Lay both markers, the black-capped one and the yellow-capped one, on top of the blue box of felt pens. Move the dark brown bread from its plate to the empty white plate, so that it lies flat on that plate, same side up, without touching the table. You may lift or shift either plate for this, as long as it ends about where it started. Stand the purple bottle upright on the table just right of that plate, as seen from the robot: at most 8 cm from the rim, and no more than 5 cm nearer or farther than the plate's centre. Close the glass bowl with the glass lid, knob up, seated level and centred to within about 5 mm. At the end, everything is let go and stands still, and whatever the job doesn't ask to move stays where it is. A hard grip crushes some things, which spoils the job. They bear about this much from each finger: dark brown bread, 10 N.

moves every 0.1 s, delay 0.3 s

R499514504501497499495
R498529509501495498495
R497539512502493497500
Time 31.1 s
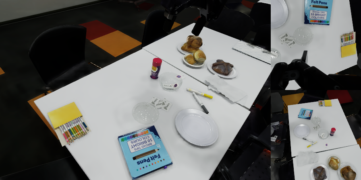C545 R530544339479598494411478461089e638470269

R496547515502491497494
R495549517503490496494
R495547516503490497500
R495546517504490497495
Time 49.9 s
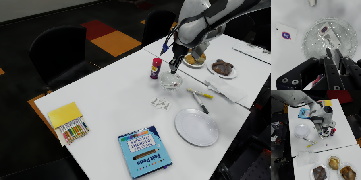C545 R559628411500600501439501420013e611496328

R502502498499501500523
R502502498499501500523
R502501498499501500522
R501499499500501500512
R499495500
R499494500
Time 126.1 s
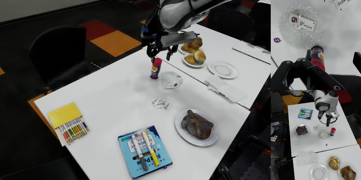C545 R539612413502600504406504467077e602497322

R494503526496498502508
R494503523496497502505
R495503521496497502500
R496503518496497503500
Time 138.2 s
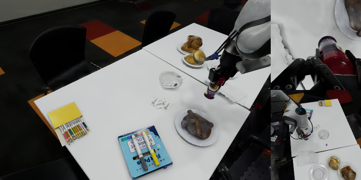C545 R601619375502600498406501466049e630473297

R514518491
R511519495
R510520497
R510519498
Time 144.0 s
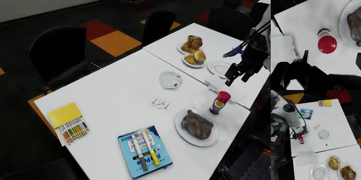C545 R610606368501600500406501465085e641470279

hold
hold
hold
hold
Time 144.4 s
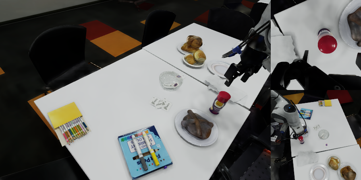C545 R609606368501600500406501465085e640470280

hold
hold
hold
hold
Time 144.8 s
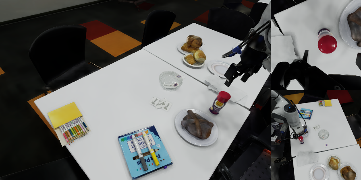C545 R609606369501600500406501465085e640470280

hold
hold
hold
hold
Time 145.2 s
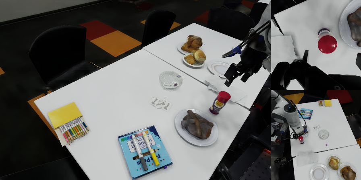C545 R609606369501600500406501465085e640470280

hold
hold
hold
hold
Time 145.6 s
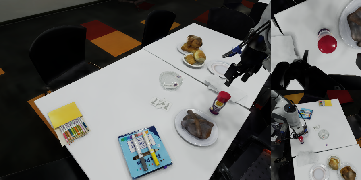C545 R609606369501600500406501465085e640470280

done
